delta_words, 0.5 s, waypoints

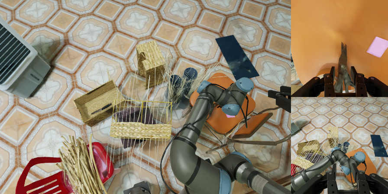R 395 420 173, -19 80 57, 95 0 31, 40. L 481 986 321, 0 100 0, 56 0 -83, 42. Camera 1487, 0 94 35, 100 0 0

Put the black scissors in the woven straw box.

R right 0 tipaway 0 open 1 L right 2 down 34 ccw 1 open 1
